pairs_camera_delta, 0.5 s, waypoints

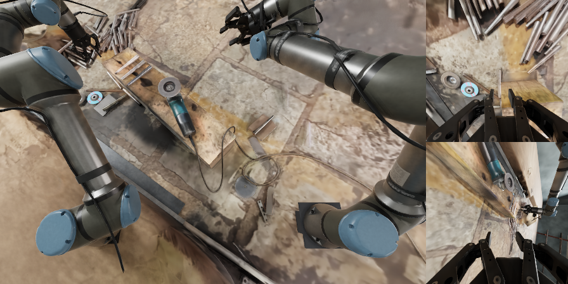R 54 -419 707, -75 10 65, -64 -35 -69, 60. L -617 -448 930, 10 43 89, 76 -61 21, 38. Camera 873, 0 -33 -94

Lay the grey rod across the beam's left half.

R: rotation rx=+0.0 ry=+0.1 rz=+0.0 grip=+1 | L: position x=+8 y=+43 z=+92 rotation rx=-6.7 ry=+5.4 rz=-3.0 grip=-1
